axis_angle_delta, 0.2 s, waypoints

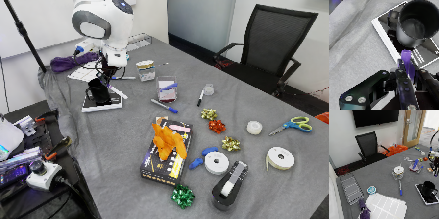R 438 -16 167, -25 38 -89, 87 50 -3, 13. Camera 268 -735 604, 40 63 -67, 81 -58 -5

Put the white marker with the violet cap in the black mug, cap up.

position: -3.0 9.5 9.0; rotation: 0.89 0.46 -0.01 31.6; gripper: 0.1
